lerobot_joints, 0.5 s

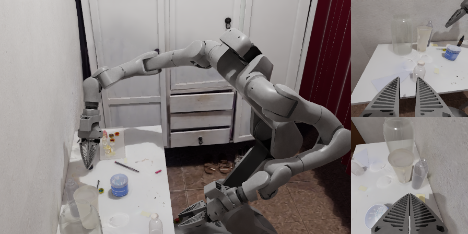R joints -8 -57 -41 -102 24 -53 55, 593 -169 178, 28 50 -82, 88 -48 1, 0. L joints 114 13 -25 -149 -12 28 -29, 339 230 139, 76 -35 -55, -42 -91 0, 41. Base. Camera 776 1147 1299, -34 -75 -56, -91 41 0
{"right_j1.pos": -7.9, "right_j2.pos": -57.1, "right_j3.pos": -40.7, "right_j4.pos": -102.1, "right_j5.pos": 24.3, "right_j6.pos": -53.4, "right_j7.pos": 54.6, "right_grip.pos": 0, "left_j1.pos": 114.2, "left_j2.pos": 12.9, "left_j3.pos": -24.7, "left_j4.pos": -149.4, "left_j5.pos": -12.0, "left_j6.pos": 28.1, "left_j7.pos": -29.3, "left_grip.pos": 34, "forward.pos": 0.0, "left.pos": 0.0, "turn_left.pos": 0.0}

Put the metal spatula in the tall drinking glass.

{"right_j1.pos": -5.5, "right_j2.pos": -55.1, "right_j3.pos": -44.1, "right_j4.pos": -101.3, "right_j5.pos": 21.5, "right_j6.pos": -56.6, "right_j7.pos": 54.8, "right_grip.pos": 33, "left_j1.pos": 114.2, "left_j2.pos": 12.9, "left_j3.pos": -24.7, "left_j4.pos": -149.4, "left_j5.pos": -12.0, "left_j6.pos": 28.1, "left_j7.pos": -29.3, "left_grip.pos": 35, "forward.pos": 1.4, "left.pos": 1.1, "turn_left.pos": 0.0}
